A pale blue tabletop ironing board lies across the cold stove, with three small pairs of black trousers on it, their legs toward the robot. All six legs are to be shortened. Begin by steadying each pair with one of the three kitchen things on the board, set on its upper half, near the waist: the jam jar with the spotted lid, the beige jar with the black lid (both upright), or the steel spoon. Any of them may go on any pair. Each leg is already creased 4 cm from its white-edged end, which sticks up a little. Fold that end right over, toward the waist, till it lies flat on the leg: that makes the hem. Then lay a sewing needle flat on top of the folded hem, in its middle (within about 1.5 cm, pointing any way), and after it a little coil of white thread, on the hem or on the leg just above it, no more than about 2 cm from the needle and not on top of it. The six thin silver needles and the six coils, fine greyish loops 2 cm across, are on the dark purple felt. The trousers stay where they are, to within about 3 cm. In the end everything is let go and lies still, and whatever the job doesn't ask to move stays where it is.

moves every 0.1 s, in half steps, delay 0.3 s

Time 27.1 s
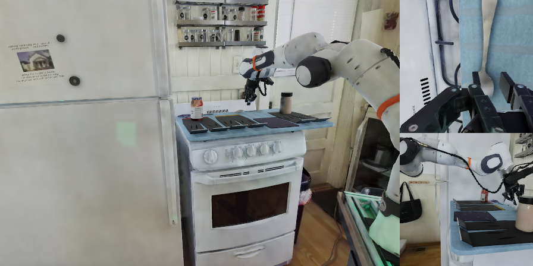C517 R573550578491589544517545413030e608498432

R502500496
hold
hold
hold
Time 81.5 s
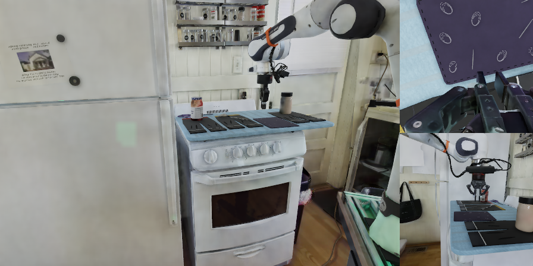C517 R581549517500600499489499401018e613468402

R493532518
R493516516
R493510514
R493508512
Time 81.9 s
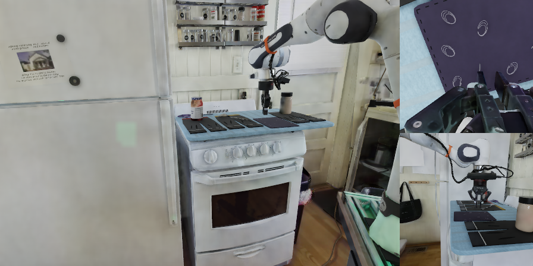C517 R583557518502600498487498401018e612469404

R495508508
R498506504
R500504502
hold
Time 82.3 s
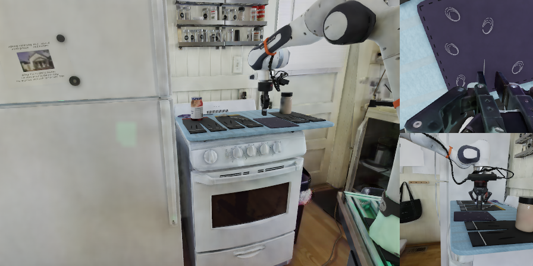C517 R582558520501600500488500401018e611470405

hold
hold
hold
R498506500
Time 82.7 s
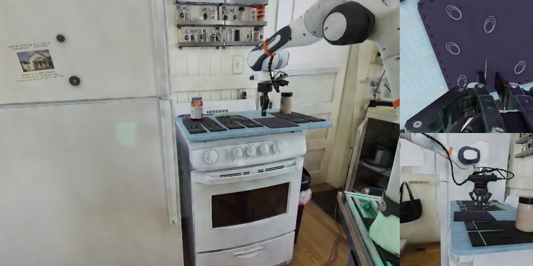C517 R582559520501600500488500401018e611470405

R498514498
R498524498
R500532498
R500534500
R500534500
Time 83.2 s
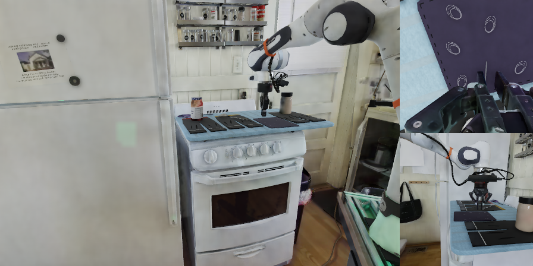C517 R582559520500600500488500401018e611470405

R500530500
R502528500
R502524500
R502524500
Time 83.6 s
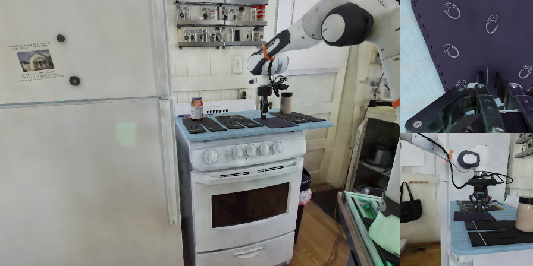C517 R582564520500600500488500401018e611471406

R502524500
R502524500
R502522500500500500482
R502520500500500500482
R502520498500500500485
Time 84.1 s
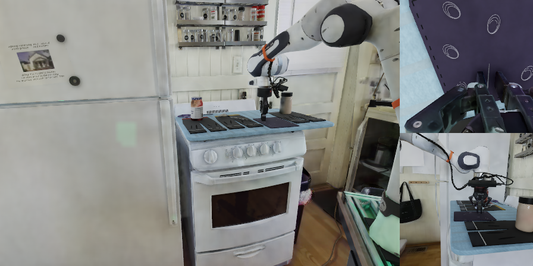C517 R582565520500600500488500401018e610471406

R501512490498500500494
R501500488
R501488488
R501460488
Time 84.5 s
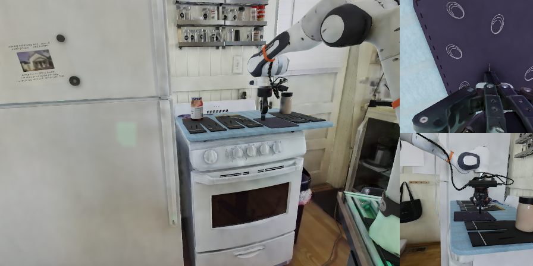C517 R582565521500600501488501401001e611471406

R501430488
R501420488
R503416488
R507436488
R511458489
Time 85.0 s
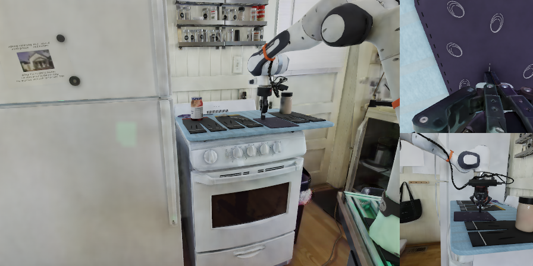C517 R581561521499600501488501401001e611470406

R513474491496502494500
R513480491496502494500
R513480491496502494500
R511480493496500494500
